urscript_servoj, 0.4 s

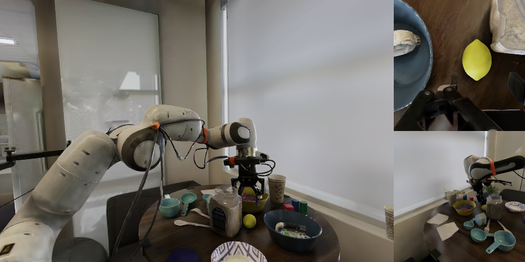R joints 1 36 9 -66 -20 89 -15, 679 21 82, -17 -27 -95, -48 86 -16, 66. Camera 171 -552 425, 44 89 -7, 90 -44 -2
servoj([0.0255, 0.6341, 0.1636, -1.1445, -0.3475, 1.5487, -0.2704])
rq_move(66)

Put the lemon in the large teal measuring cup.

servoj([0.0141, 0.6256, 0.1611, -1.1911, -0.3372, 1.5806, -0.2246])
rq_move(68)
